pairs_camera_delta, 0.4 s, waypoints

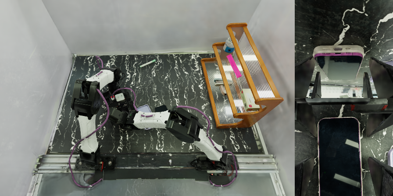R -141 92 1025, -25 -32 91, 94 -31 14, 91. L -161 56 1067, 8 64 76, 93 -32 17, 91. Camera 958, -3 -51 -86

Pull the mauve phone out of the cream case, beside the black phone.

R: position x=+1 y=+3 z=+0 rotation rx=-0.4 ry=+0.2 rz=-0.1 grip=+1 | L: position x=-2 y=+1 z=+1 rotation rx=-0.4 ry=-0.4 rz=-0.3 grip=+1
